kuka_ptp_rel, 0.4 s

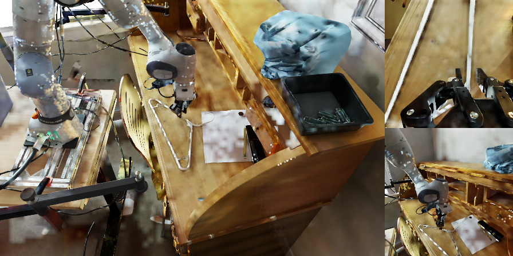R joints 25 21 -10 -137 14 155 41, 467 124 41, -7 4 -100, 60 80 -1, 25. Camera 552 -757 1001, -3 64 -77, 100 4 0

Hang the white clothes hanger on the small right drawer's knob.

PTP_REL {A1 -0.80, A2 2.02, A3 0.96, A4 0.52, A5 0.74, A6 1.54, A7 -0.66}
GRIP(25.2)
